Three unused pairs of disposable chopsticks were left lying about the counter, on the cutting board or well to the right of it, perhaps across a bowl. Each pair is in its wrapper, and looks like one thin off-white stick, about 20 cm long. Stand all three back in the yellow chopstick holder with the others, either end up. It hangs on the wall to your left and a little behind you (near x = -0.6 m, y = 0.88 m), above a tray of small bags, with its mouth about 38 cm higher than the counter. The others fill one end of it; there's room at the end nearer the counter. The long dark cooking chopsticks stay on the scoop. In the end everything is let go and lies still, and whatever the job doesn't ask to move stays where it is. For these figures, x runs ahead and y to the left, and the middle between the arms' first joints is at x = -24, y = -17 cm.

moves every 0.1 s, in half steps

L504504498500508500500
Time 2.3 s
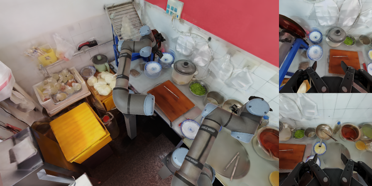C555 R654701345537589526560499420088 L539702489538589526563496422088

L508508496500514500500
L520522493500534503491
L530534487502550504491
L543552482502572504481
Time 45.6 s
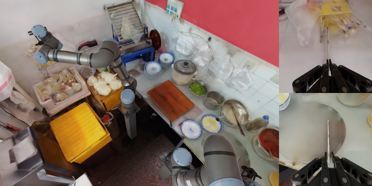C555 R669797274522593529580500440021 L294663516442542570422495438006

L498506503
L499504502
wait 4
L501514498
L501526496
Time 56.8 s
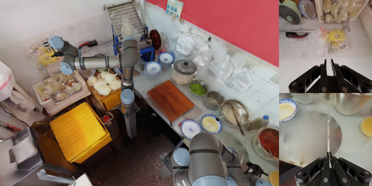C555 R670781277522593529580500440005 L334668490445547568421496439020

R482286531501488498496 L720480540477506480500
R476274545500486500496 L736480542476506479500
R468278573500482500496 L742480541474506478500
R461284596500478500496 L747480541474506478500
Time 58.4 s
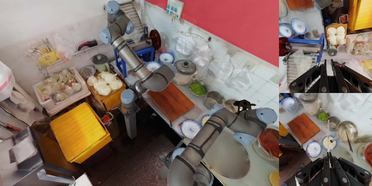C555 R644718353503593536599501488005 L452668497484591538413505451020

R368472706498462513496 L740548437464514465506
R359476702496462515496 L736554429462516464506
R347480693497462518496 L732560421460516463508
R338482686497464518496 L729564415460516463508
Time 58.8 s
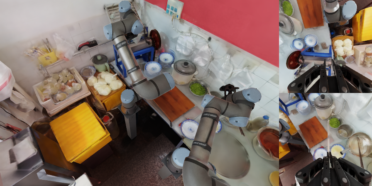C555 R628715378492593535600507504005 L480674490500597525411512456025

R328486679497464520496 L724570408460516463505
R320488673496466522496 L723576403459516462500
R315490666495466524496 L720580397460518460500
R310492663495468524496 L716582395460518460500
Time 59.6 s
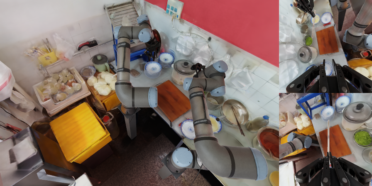C555 R584713418466590526592526530005 L533692467534594491412528463029

R364498608497478518496 L650558423470512473506
R394498585496484515496 L618546439477510478506
R429500554498490509496 L577530460485506486500
R458500533498494506496 L545520476492504491500
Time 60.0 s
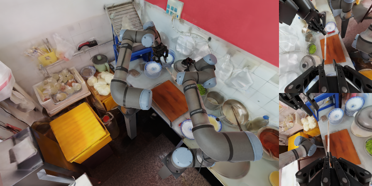C555 R570712429458588522587532537005 L548698459542588480413533463035

R477500518 L524510488494502495500
R488500509 L512506494
R495500504 L506504499
hold
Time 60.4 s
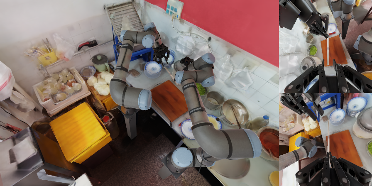C555 R568712430457588521587533537005 L550699458544587478413534463035

hold
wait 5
L505510496
L509522494
L518546489500502500500
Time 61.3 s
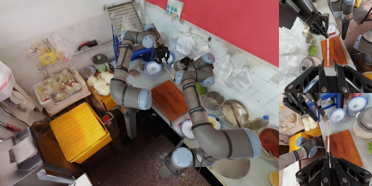C555 R568712430457588521586534537005 L551700458544587477413534463035

L526564485500504500500
L530570483
L533572482
L530564483
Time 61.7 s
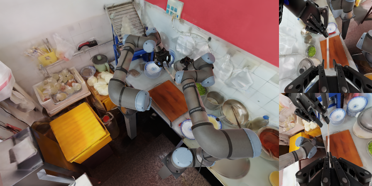C555 R568712430457588521586534537005 L554708456543587477413534464035

L529556484
L521540488498502499465
L514526491498502499465
L509514494500502497465
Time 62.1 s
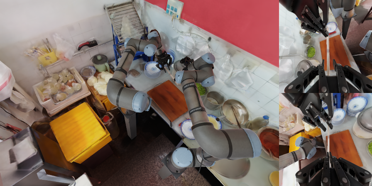C555 R568712430457588521586534537005 L557714455543587476413534465029

L504506498
L503502500500500500478
L500500500500500500493
L500500500500500500493
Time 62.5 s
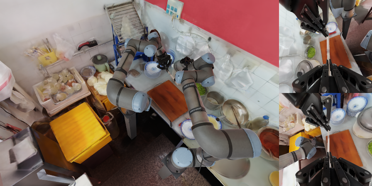C555 R568712430457588521586534537005 L557714454544587476413534465007

L500500500500500500493
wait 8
R500500500500500500531
R500500500500500500531
R500500500500500500531
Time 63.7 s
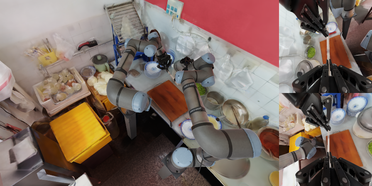C555 R568712430457588521586534537012 L557714454544587476413534465007

R500500500500500500531
R500500500500500500516
hold
hold
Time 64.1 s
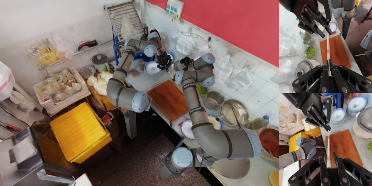C555 R568712430457588521586534537036 L557714454544587476413534465007

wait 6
R507490498
R511480496
R526452485 L492496514
R541428476 L487494528
R561404448 L462482561503498502493
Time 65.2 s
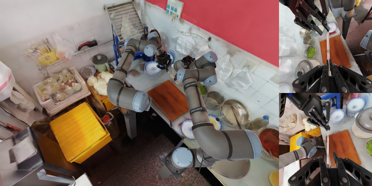C555 R571708429457588521586534537036 L557714456544587476413534465007

R578390423 L437472590505498506493
R581396408 L396450609512494514493
R580408397 L361434618520490520493
R564430411 L330416610527488528493
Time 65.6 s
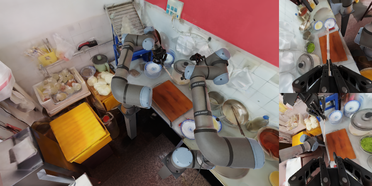C555 R580696419457588521586534537036 L546709468540590481412532465007

R551448426 L309406601532484534493
R533466450 L297398590535484536493
R520480470 L290394583537482540493
R510488483 L287392580537482540493
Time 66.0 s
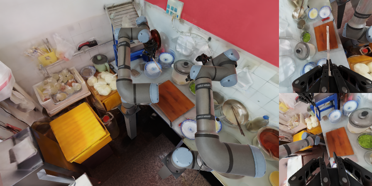C555 R585691412457588521586534537036 L523697480527596496410524463007

R506494492 L284392578539482542493
R504496495 L284394575539482542493
R501496498 L280396573537482540493
L277398570538482539493
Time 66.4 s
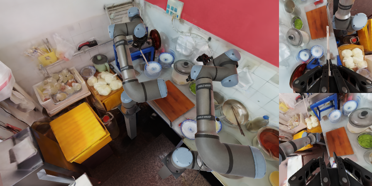C555 R586690411457588521586534537036 L497685489511598514410515459007

L274402565538482539493
L272408561537482538493
L268412556537484538493
L264418551535484536493
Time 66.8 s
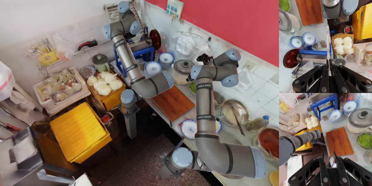C555 R586690411457588521586534537036 L470674498494595529411509454007

L262422547535486536493
L260426543534486535493
L258432539534486535493
L255438533533488532493
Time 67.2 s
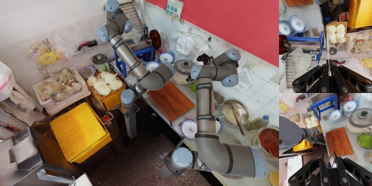C555 R586690411457588521586534537036 L442665503479588542413503450007

L253446529532488531493
L250454523530490530493
L248458519528490529494
L248466513528490526493
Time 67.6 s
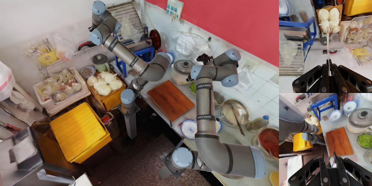C555 R585690411457588521586534537036 L412659507466579552416499446007

L248470509528492526494
L248478503528492523494
L248482499528492523494
L249488494526494522494
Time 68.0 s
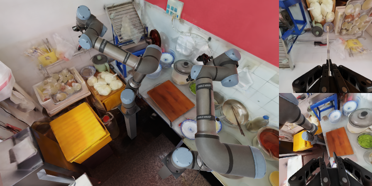C555 R585690411457588521586534537036 L382656508457568559418497443007

L249492491524494521494
L250494490524494521494
L248494489524494521494
L250496490524496521494
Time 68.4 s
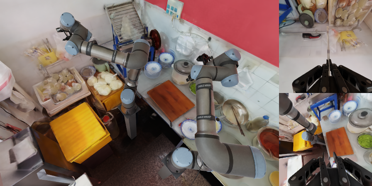C555 R585690411457588521586534537036 L352655507450558564420496441007

L249500491524496521493
L252510507521496518493
L254520521520496517494
L277532540515496514494
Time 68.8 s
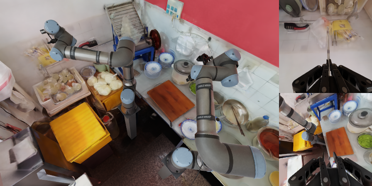C555 R585690411457588521586534537036 L322656508445548568421496439007

L299542554510498510494
L344542555508498506494
L383540552
L424528538
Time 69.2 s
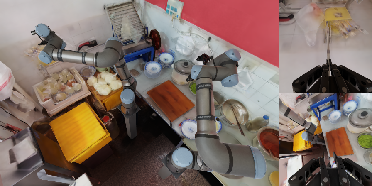C555 R585690411457588521586534537036 L302661514443543569422495438007

L456518525
L476510515
L488506509
L495502504
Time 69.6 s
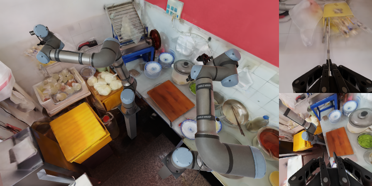C555 R585690411457588521586534537036 L298662516442543570422496438007

L496502502
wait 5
L503512500
L503526500
L502554497
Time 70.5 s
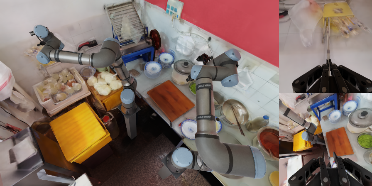C555 R585690411457588521586534537036 L297664516442543570422496438007

L504576495
L503592492
L504604491
L503606490
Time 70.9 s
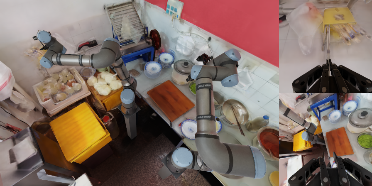C555 R585690411457588521586534537036 L297674516442543570422496438007

L503608490
L502596491
L500584493
L502570494
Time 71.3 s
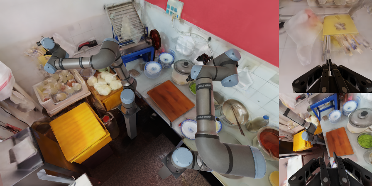C555 R585690411457588521586534537036 L298686515442543570422495438007

L502558494
L501542496498500499514
L500528497498500499514
L500518497498500499514
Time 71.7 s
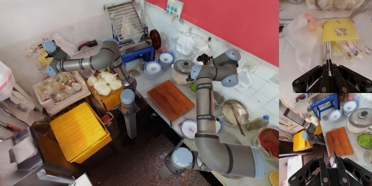C555 R585690411457588521586534537036 L298691514442543570422495438010

L500510497500500500514
L500506497500500500506
L501506498
L500504500
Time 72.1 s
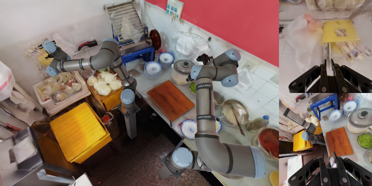C555 R585690411457588521586534537036 L298692514442543569422495438020

hold
hold
L508492489
L517482480
L542460451
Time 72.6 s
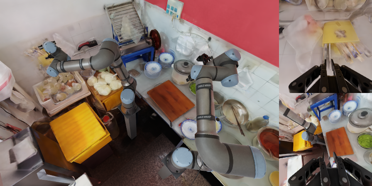C555 R585690411457588521586534537036 L298692513442543569422496438020

L564436428
L594414401
L617396380
L627392380
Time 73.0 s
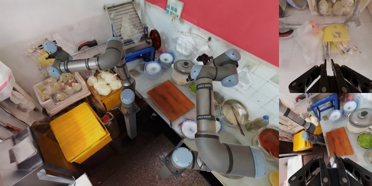C555 R585690411457588521586534537036 L308683502442543569422496438020

L629394384
L611412408
L590430430
L561454456
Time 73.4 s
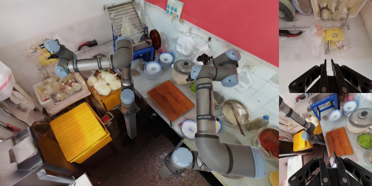C555 R585690411457588521586534537036 L321672490442543569422496438020

L538472473
L522484487
L512490494
L507494498
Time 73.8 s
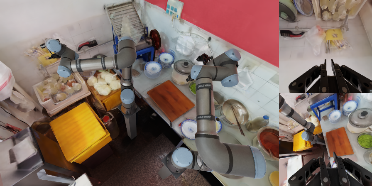C555 R585690411457588521586534537036 L325670488442543569422496438020

L504494498
hold
hold
hold
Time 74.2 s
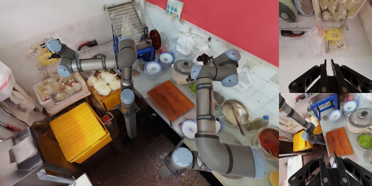C555 R585690411457588521586534537036 L325669488442543569422496438020

hold
hold
hold
hold
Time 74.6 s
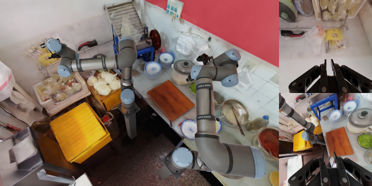C555 R585690411457588521586534537036 L325669488442543569422495438020

hold
hold
hold
hold
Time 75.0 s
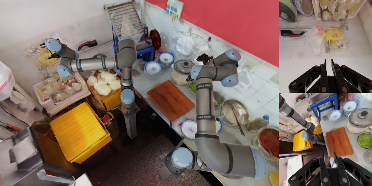C555 R585690411457588521586534537036 L325669488442543569422495438020

hold
hold
hold
hold
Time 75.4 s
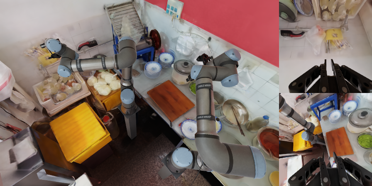C555 R585690411457588521586534537036 L325669488442543569422495438020

done
